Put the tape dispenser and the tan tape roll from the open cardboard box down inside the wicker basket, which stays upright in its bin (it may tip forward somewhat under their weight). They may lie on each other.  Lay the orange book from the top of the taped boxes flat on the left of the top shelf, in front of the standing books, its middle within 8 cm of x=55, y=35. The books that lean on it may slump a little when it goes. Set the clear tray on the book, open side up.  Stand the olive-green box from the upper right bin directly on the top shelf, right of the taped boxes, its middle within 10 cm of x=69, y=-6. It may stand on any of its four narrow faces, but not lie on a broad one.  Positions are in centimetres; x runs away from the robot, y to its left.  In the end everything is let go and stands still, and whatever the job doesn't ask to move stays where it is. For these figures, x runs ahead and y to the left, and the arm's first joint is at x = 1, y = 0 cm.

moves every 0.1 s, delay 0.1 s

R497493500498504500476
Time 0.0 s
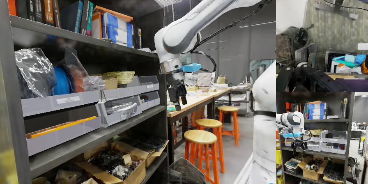C507 R549542397522597495444509418088e620440324

R493485500496508501476
R488474499492513501480
R484464500489518501490
R481456501486521501500
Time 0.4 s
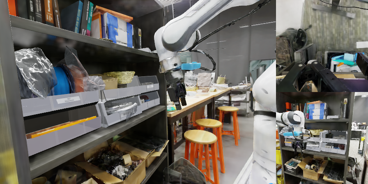C507 R548539396521598492439506421064e619439324

R479453502485523501500
R478453503484524501500
R477453503484524501500
R477452503484524500500
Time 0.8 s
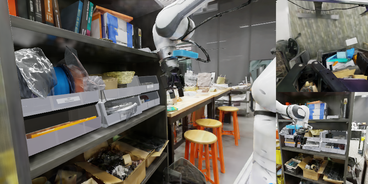C507 R543527395514596476423496436064e616438328

R477452502484523500500
R477451502484523500500
R477451502484523500500
R477450503484524501500
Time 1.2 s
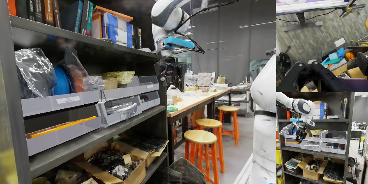C507 R537515395506592461411487456064e611436333

R477450503484523501500
R478450503484523501500
R478450503484523500500
R479450503484523500500
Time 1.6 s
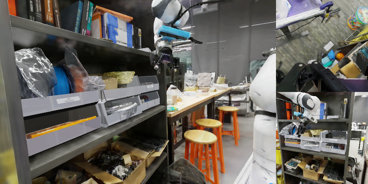C507 R531502395493586449404480480064e608435337

R479449503485523500500
R479449503485523500500
R480449503485522501500
R480449503484522501500
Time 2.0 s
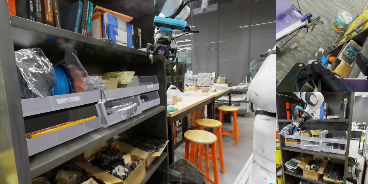C507 R524490395479578441403477506064e607435339

R480450504484522501500
R479453507484522501500
R478456510484522500500
R477460514484522500500
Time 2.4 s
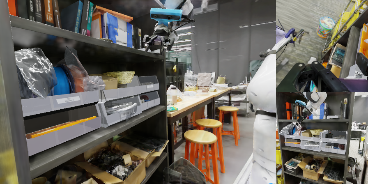C507 R518477396463569438407477530064e607435339

R475463518485522501500
R472466522485522501500
R470467525486523501500
R469468526486523501500
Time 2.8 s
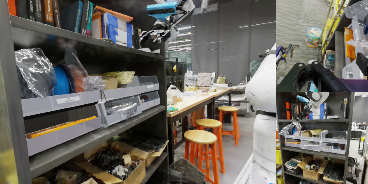C507 R511468399449559438417482552064e606435340

R469468527486523501500
R466471528486523501500
R462474528486522501500
R460481527488519501500
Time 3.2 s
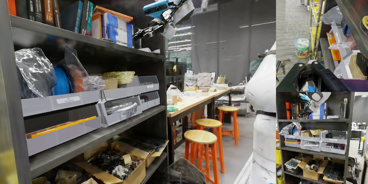C507 R502461406434550444431489571064e605435341

R461487524490515501500
R465491521492512500500
R470492518494509500500
R475492515495508500500
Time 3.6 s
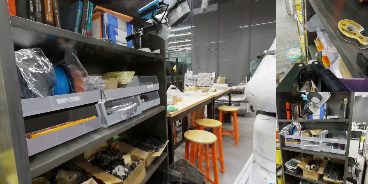C507 R492459411426545450442495581064e603435342

R478492513496506500500
R481492511496505501500
R483492510497504501500
R484493510497504501500
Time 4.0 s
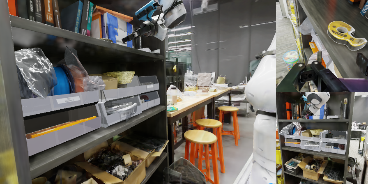C507 R487459414424544453446497584064e602434344

R484493509497504500500
R484492508497504500500
R485492507497503500500
R487492506497503501500
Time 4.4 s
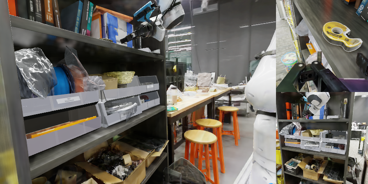C507 R485459415423543454448499586064e601434345

R490492506498502501500
R491492505
R492492504
R493492504
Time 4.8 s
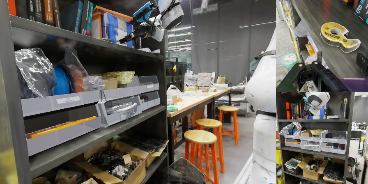C507 R484459415422543454449499586064e600434346

R493492504
R493493503
R495495502
R497498501
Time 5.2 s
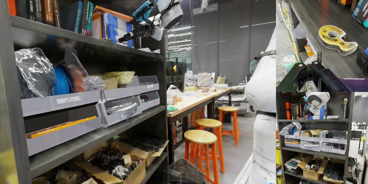C507 R482457416421542455450500586064e600434346

hold
hold
hold
hold
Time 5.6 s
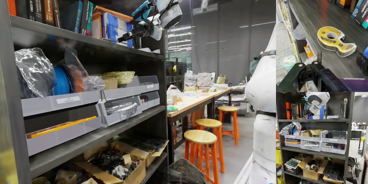C507 R482457416421542455450500587064e599434347

hold
R496504497
R490508494
R485512490
R482516486
R488515483
R494512481
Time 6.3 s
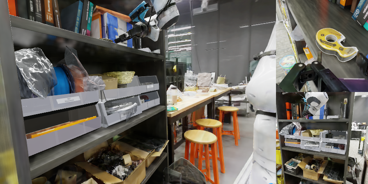C507 R477459414422542454450500586064e598434347

R502508480
R508505478
R511503476
R513503474
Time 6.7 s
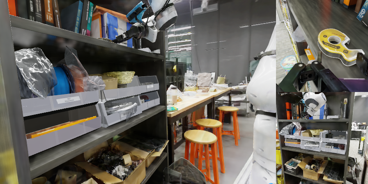C507 R475460410422542454449500586064e599434346

R512504474
R511505475
R510505484
R510505492
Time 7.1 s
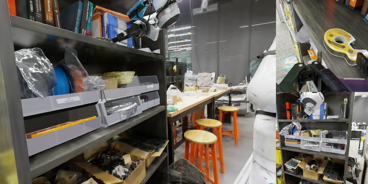C507 R476460405422542454449500586064e601435342

R507504502
R505503508
R504502511
R503502510
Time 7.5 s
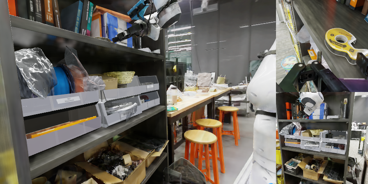C507 R477460405422542454450500586064e602435341

R501500511
R500499511
R499498511
R499498512
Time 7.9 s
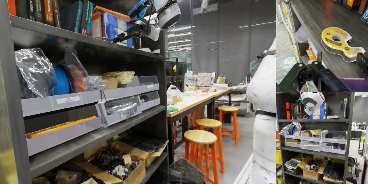C507 R477460408421542455450500587064e601435342

R499498512
R500499509
R501500506
R503501503
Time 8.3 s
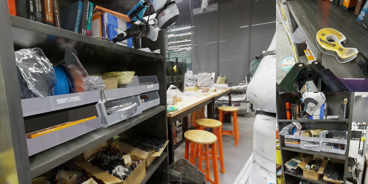C507 R475459410421542455451499587064e600434344

R504501502
R504501501
R504501500
R504501499
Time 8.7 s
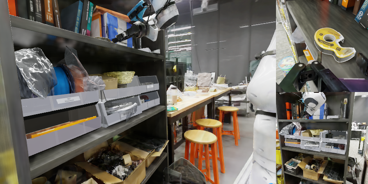C507 R475459411421541456451500587064e600434345

R503501499
R503501499
R502502499
R501502500
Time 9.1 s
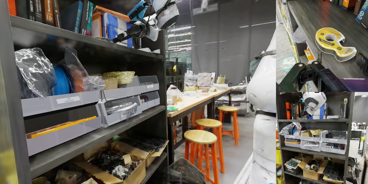C507 R476459411421541455450500587064e600434345

hold
hold
hold
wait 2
R496500498500501500524
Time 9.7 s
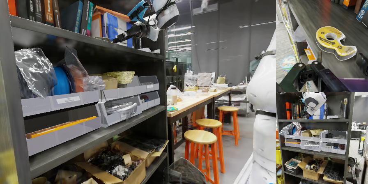C507 R476459411421542455450500587064e600434345

R493501496500502500524
R489502493500503500520
R485502491500505500511
R482503491500506500500
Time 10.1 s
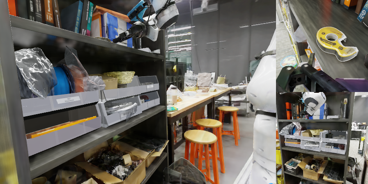C507 R475459410422542454450500586087e599434345

R481503490500507500500
R482504490500507501500
R483506491499507501500
R485507492499506502500
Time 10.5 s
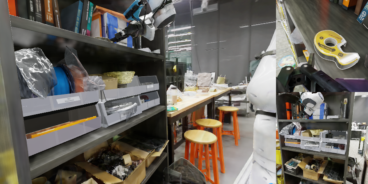C507 R471460408421544457452500588088e599434344

R485507492499505502500
R486506493499505502500
R487505493499504502500
R490503494499504502500
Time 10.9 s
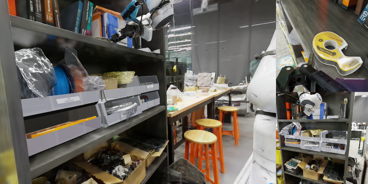C507 R468462407421544458453500588088e598434344

R492503496498503502500
R497502495498501502500
R501502494498498502500
R504501492498495502500
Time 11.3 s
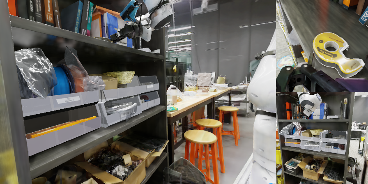C507 R467462406421544458453500588088e598434344

R507501491499493502500
R508499495499494503460
R508497500500496502460
R507496502500498502460
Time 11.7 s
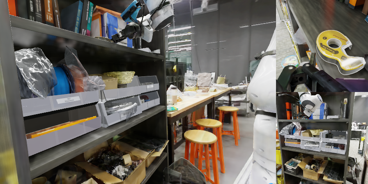C507 R469462404423543453448501586078e598434344

R506496503501499502460
R505497502501499502460
R504498501501499502460
R502499499501499501460
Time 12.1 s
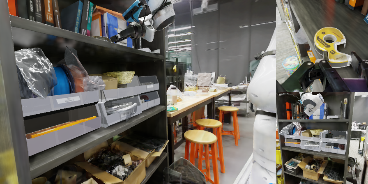C507 R471461406423543452448501585043e598434345

R501500499501499501460
R502494498501499501460
R503489497
R504484496
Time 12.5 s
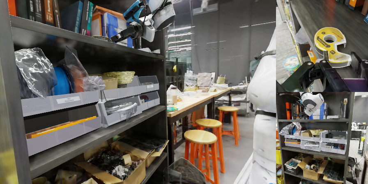C507 R472461406423542452447501585043e598434345

R505481496
R504485496
R504490496
R503494496
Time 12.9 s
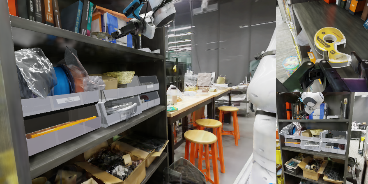C507 R472457405423542452446500584043e599434345

R503497497
R503497497
R503497497
R503497497
R503498497
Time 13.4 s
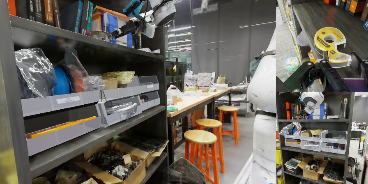C507 R472456405423542452447500585043e599434345

R502499497
R501501498
R501503498
R500503499
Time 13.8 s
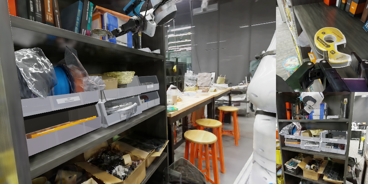C507 R473455405423542452447500585043e599434344

R500503499
R500502499
hold
hold
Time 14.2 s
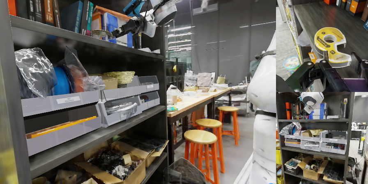C507 R473456405423542452447501585043e599434344

hold
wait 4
R508498499505499501490
R517497498509497501490
R530494495516495500490
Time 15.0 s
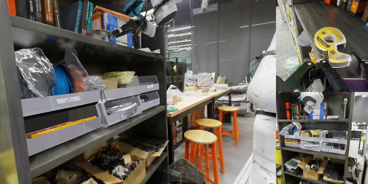C507 R474456404423543452447499585043e600434343

R540492491520493500490
R546490489523492500490
R549490488524492500490
R546494488525492500490
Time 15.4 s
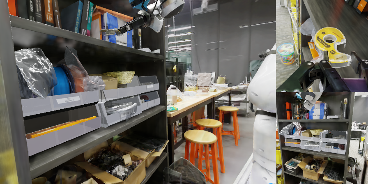C507 R484453403426552457442483580043e605435338

R541498490526491500490
R532503491526491500490
R525507493526491500490
R519510495526491499490
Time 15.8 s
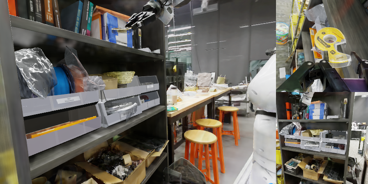C507 R495451400429561465436464568043e612437330

R514511497527491499490
R511511499528492500490
R509511499528493500490
R510511500528493500490
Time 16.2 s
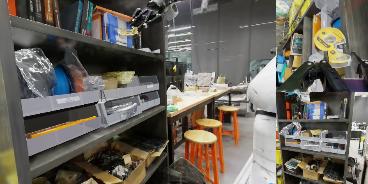C507 R500453398432568474430449550043e616439324

R511511499528493500490
R511510500529493500490
R511510500529493500490
R511510500529493500490
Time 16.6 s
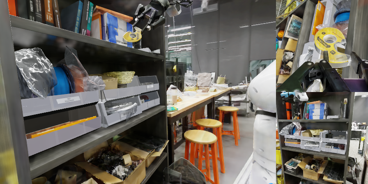C507 R503455396433573486427438529043e620442317

R511510501529493500490
R511511503529493500490
R510512505529493500490
R509514509529493500490
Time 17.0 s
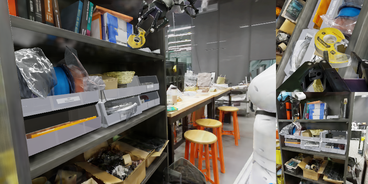C507 R507457396433574500426433507043e625447309

R507515512530492499490
R506516514530492499490
R506516515529492499490
R505515514529492499490
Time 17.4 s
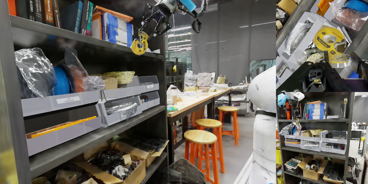C507 R509461399432572514427434483043e629452304

R505514514529492499490
R505514513529491499490
R505514512529491499490
R505514512530491499490
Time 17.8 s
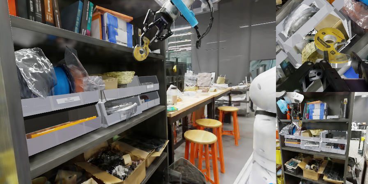C507 R511465403430566527430441461043e633456300

R506513512530491499490
R505513514530491499490
R504512516529491499490
R502511522529491499490
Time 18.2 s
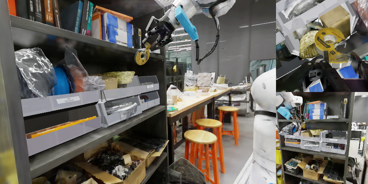C507 R512469407427557537434454441043e639459300

R500511526529491499490
R497510531529491499490
R494510532527491499490
R492507526521493498490
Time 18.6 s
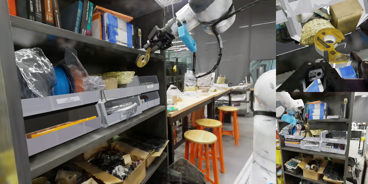C507 R513473414423545545440471426043e644459306

R491506524518494498490
R491503523517495498490
R492501522516496498490
R493501520514496498490
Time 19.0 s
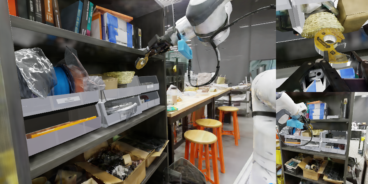C507 R512476419420537547445483419043e648455318

R494499515511498498490
R495498514510498498490
R495497514511498498490
R496497515511498499490
